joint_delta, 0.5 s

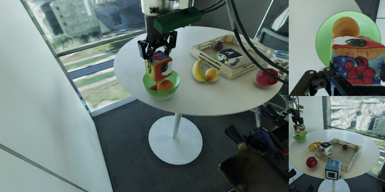R joints 24 18 7 -106 -3 124 27, 538 317 159, -1 -1 -100, -9 100 0, 70. Camera 143 538 444, 66 -25 -71, -43 -90 -8

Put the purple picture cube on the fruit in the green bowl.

R500510499486497531501465
